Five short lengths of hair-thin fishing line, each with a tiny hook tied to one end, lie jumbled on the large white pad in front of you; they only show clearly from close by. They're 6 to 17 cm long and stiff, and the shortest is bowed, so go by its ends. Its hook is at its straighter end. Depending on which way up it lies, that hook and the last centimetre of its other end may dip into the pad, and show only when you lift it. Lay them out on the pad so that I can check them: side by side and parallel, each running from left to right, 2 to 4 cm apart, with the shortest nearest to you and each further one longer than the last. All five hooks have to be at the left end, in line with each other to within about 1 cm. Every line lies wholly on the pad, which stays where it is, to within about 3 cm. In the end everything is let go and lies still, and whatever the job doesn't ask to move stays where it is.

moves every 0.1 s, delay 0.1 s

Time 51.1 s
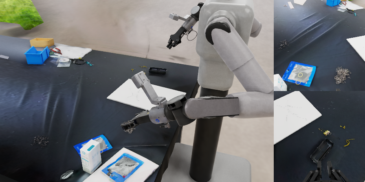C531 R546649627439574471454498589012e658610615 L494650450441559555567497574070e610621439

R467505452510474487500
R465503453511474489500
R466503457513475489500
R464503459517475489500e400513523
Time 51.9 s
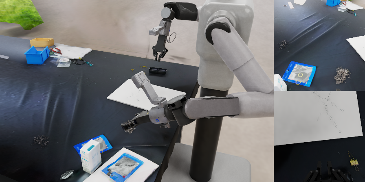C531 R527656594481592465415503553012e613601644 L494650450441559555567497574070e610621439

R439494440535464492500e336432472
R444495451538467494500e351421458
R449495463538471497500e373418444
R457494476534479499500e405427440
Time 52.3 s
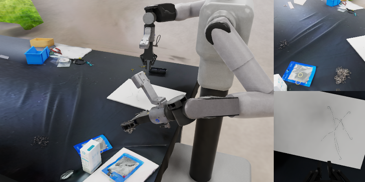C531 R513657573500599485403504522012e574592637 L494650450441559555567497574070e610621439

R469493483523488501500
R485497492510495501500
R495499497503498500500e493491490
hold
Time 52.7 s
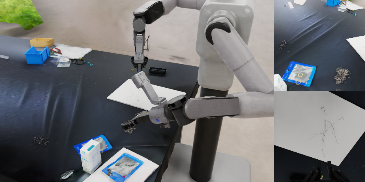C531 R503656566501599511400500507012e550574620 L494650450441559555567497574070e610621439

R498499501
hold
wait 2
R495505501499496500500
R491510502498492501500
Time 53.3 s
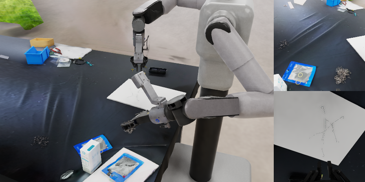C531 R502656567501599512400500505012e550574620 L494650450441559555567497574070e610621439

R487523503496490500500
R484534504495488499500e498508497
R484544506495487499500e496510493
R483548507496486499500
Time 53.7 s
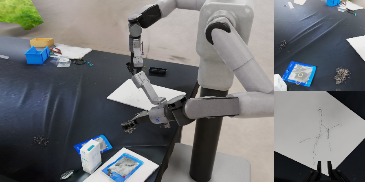C531 R496666567498600505401499488012e550578619 L494650450441559555567497574070e610621439

R488547504497490498500
R491543503497492498500
R496525500498495498500
R500509501
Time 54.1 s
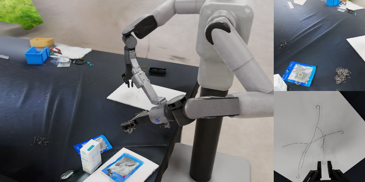C531 R490682569500600500404500473012e548584615 L494650450441559555567497574070e610621439

hold
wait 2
R501502500
R501504500
R502505500
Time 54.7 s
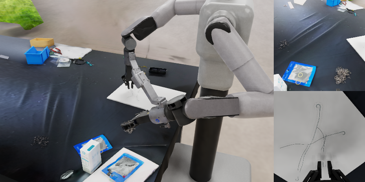C531 R490684569500600500404500472012e548585614 L494650450441559555567497574070e610621439

R501504500500501501500
R501504500e498494498
R502505501e497493497
R500503502
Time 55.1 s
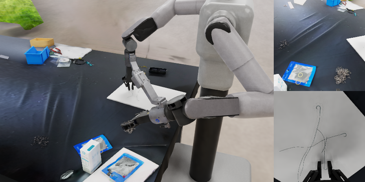C531 R491686569500600499404500474012e548585614 L494650450441559555567497574070e610621439

R500503500
R499503500
R500503500
R500504500
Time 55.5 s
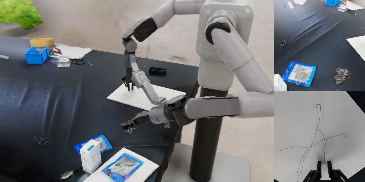C531 R491687569499600500404499473012e547585614 L494650450441559555567497574070e610621439

R500504500
R501504500
R501504500e497497496
R501505500e497497496
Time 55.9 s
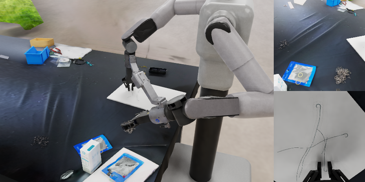C531 R490687569500600500404499474012e547585613 L494650450441559555567497574070e610621439

R500500500
hold
R500500500
hold
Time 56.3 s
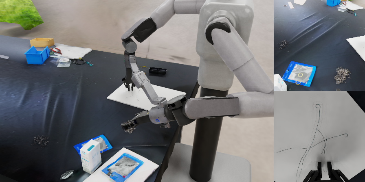C531 R490688569500600500404499473011e547584613 L494650450441559555567497574070e610621439

R501502500
R502504500
R502504500500500499495
R502505500500500499495
R502505500500500500495
R503503500500500500495
R503503500
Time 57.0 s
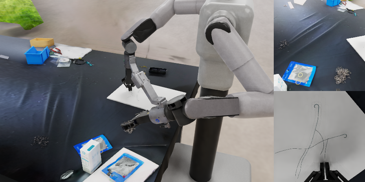C531 R490688569499600500404499473001e547584612 L494650450441559555567497574070e610621439

R503502501
R503502501
R503502501
R503498501500500499508
R502494501
R501483501
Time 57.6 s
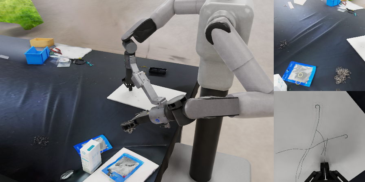C531 R491688569500600500404500473001e547584613 L494650450441559555567497574070e610621439

R498474501
R496481500
R496491499
R499497499
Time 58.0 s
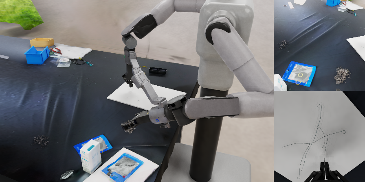C531 R491682569500600500404500473001e547580614 L494650450441559555567497574070e610621439

R499497499
R498497500
R498497500
R498498500
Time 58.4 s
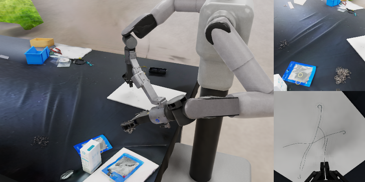C531 R491682569500600500404500473001e547580614 L494650450441559555567497574070e610621439

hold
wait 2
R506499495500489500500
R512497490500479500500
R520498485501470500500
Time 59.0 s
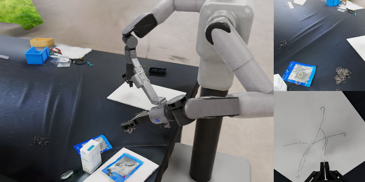C531 R492681567500600499407500463001e547579614 L494650450441559555567497574070e610621439

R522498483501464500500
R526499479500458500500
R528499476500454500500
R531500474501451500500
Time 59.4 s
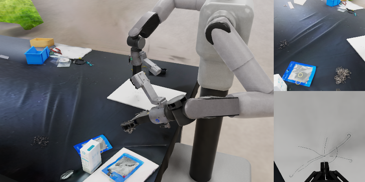C531 R501680560500600499441499419000e546575614 L494650450441559555567497574070e610621439

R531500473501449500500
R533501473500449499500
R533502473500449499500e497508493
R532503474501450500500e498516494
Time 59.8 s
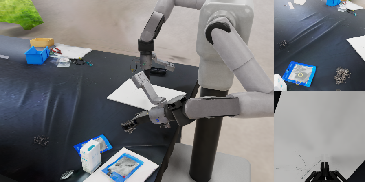C531 R513680549500600500512500401000e544571609 L494650450441559555567497574070e610621439

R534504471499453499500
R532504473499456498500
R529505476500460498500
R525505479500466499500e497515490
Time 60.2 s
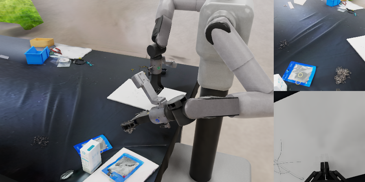C531 R524681540499600501572501430000e542576606 L494650450441559555567497574070e610621439

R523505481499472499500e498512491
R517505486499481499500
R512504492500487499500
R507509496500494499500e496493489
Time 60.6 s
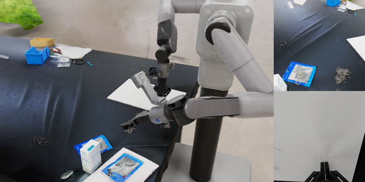C531 R531683534499600500592501460000e541579602 L494650450441559555567497574070e610621439

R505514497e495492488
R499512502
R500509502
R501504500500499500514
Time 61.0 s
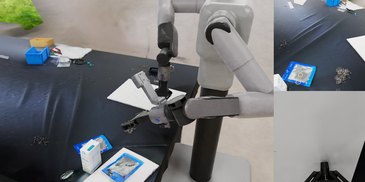C531 R532687533500600500593500463000e540578599 L494650450441559555567497574070e610621439

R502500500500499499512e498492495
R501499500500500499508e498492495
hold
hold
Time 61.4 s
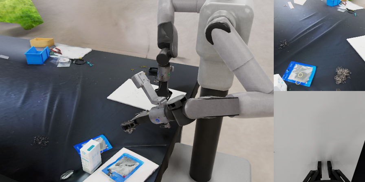C531 R532687533500600499593499463012e540576598 L494650450441559555567497574070e610621439

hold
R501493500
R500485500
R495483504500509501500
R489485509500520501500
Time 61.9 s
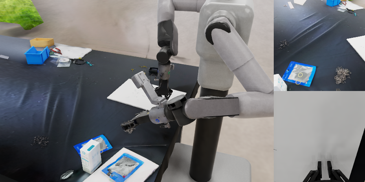C531 R532684533501600500592499460012e540574599 L494650450441559555567497574070e610621439

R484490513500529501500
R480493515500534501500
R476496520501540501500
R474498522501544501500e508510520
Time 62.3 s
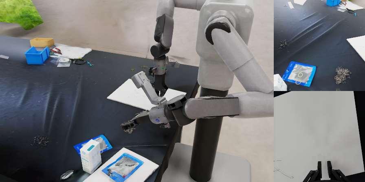C531 R527680538501600499565499424012e541571603 L494650450441559555567497574070e610621439

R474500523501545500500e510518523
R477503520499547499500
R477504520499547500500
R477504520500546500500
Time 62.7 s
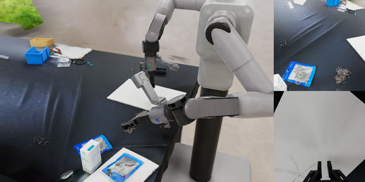C531 R516680547500600500503500400012e544575610 L494650450441559555567497574070e610621439

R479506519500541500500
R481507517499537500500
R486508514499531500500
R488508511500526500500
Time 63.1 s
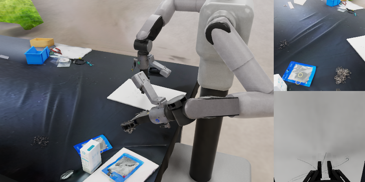C531 R508682554500600500447500415012e547579614 L494650450441559555567497574070e610621439

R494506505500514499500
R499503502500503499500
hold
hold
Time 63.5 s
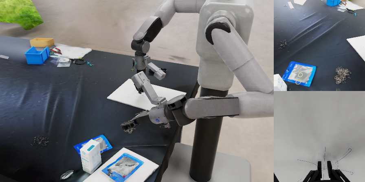C531 R505683556500600500433500426012e547582614 L494650450441559555567497574070e610621439

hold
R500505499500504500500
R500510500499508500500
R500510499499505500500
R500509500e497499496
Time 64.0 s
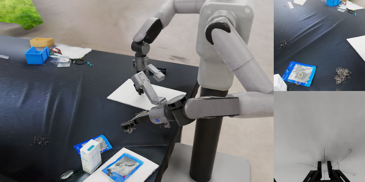C531 R505686556500600500429500430012e547583614 L494650450441559555567497574070e610621439

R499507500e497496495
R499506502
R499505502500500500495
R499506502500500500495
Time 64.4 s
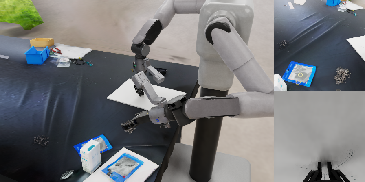C531 R505688556500600499428500430010e547583613 L494650450441559555567497574070e610621439

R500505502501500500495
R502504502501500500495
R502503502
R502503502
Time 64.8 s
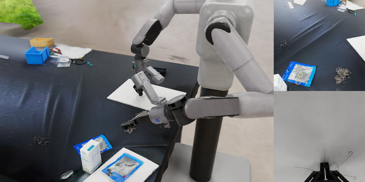C531 R504688556500600499428500430001e547583613 L494650450441559555567497574070e610621439

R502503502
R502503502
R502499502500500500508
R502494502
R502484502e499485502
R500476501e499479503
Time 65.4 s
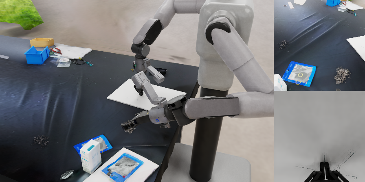C531 R506687556501600499428500430001e547582613 L494650450441559555567497574070e610621439

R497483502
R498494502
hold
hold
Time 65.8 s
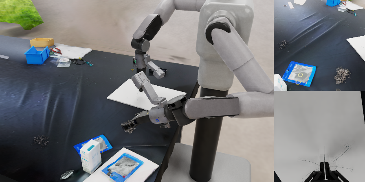C531 R505682556500600500428500430001e546577614 L494650450441559555567497574070e610621439

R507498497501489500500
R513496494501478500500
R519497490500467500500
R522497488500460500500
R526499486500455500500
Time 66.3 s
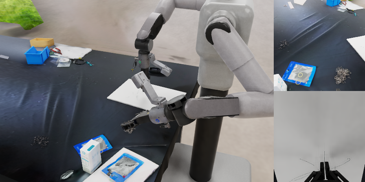C531 R511680553500600500459500409001e546574613 L494650450441559555567497574070e610621439

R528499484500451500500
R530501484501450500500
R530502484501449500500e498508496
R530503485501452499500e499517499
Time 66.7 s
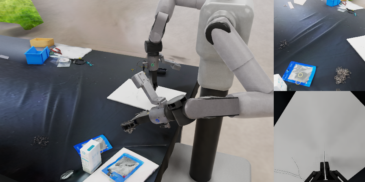C531 R521680548499600501530501405001e544571610 L494650450441559555567497574070e610621439

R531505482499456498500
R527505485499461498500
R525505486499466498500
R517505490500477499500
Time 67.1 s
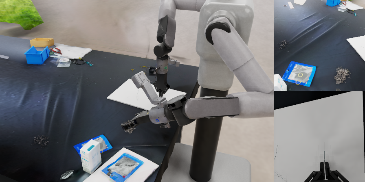C531 R531682543499600501580501441001e544576609 L494650450441559555567497574070e610621439

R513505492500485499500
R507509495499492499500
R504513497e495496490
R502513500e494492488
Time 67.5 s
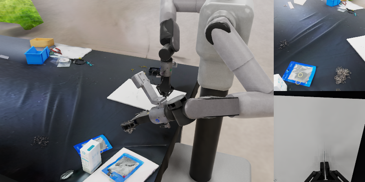C531 R536685540500600499590499457001e543579607 L494650450441559555567497574070e610621439

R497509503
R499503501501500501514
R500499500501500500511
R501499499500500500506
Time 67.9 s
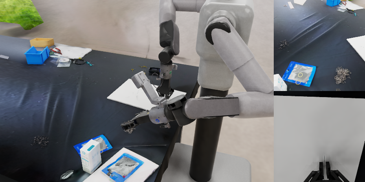C531 R535687540500600500590500457008e542577605 L494650450441559555567497574070e610621439

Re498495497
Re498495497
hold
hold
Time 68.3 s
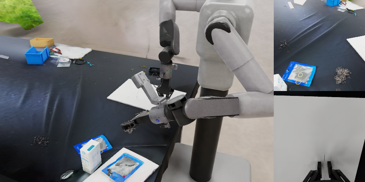C531 R535687540499600500590500456012e542576604 L494650450441559555567497574070e610621439

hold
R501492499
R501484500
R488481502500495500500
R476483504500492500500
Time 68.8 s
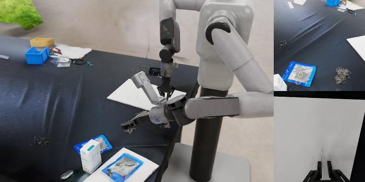C531 R536684540501600500591499459012e542573604 L494650450441559555567497574070e610621439

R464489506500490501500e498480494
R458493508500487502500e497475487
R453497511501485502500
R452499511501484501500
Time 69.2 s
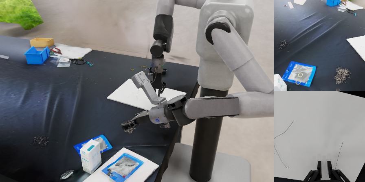C531 R523680541501600499597498476012e541566602 L494650450441559555567497574070e610621439

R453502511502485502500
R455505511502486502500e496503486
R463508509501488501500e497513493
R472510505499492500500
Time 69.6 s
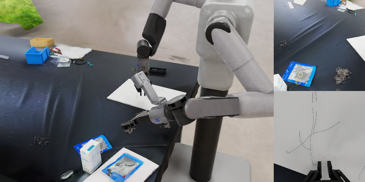C531 R505681545500600501600500499012e539563594 L494650450441559555567497574070e610621439

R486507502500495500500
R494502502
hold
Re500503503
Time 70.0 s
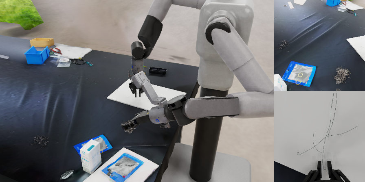C531 R500683546500600500600500505012e539565592 L494650450441559555567497574070e610621439

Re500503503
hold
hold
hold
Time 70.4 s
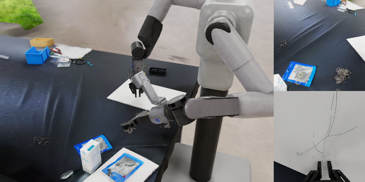C531 R500683546500600500600500505012e539566593 L494650450441559555567497574070e610621439

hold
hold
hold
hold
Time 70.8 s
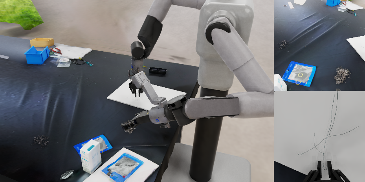C531 R500683546500600500600500506012e539566593 L494650450441559555567497574070e610621439

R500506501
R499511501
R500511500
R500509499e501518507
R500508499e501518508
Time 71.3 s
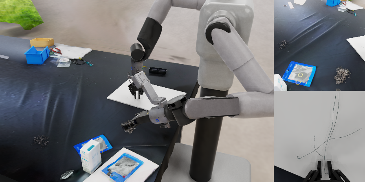C531 R499686547500600501600500506012e539569593 L494650450441559555567497574070e610621439

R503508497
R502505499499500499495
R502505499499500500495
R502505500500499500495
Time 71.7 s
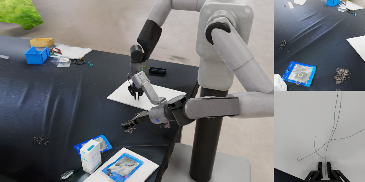C531 R499688546500600500600500505007e539573595 L494650450441559555567497574070e610621439

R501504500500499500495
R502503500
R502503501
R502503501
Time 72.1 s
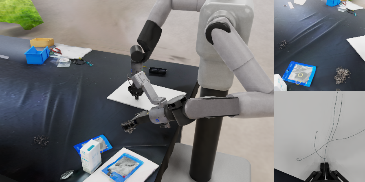C531 R499688546500600500600500505001e539573595 L494650450441559555567497574070e610621439

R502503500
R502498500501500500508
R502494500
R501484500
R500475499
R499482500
